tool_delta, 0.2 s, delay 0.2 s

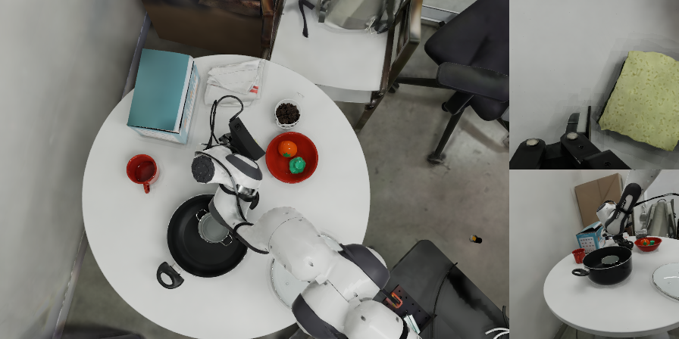R -28 1451 297, 30 90 33, 59 10 -80, 74. Camera 1471, 0 99 16, 100 0 0

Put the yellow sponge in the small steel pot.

R498499500500499500500
